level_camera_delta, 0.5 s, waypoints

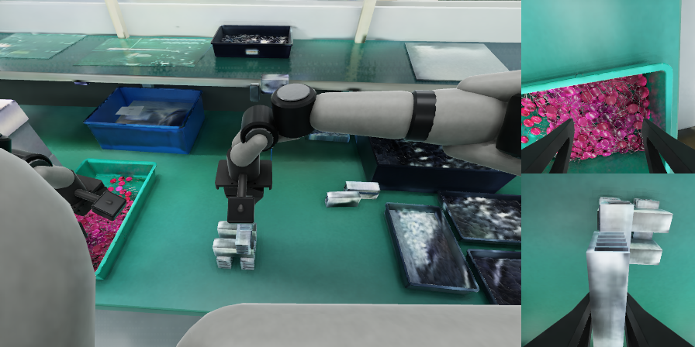R -31 427 334, 0 100 1, -100 0 2, 24. L -363 467 310, -1 100 -1, -26 -1 -97, 56. Base. Camera 614, 0 72 70, 100 0 0

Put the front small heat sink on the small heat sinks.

R448538487499504499487 L500500500500500500501 B500500500
